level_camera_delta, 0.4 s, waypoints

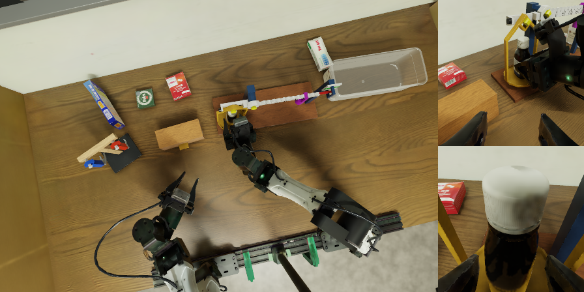R 43 841 163, -28 33 90, 96 -1 29, 51. L -90 740 -31, 42 22 88, 90 0 -43, 36. Camera 935, -1 100 9, 100 1 0

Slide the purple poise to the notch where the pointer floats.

R522493435501489502499 L500500500500500500501
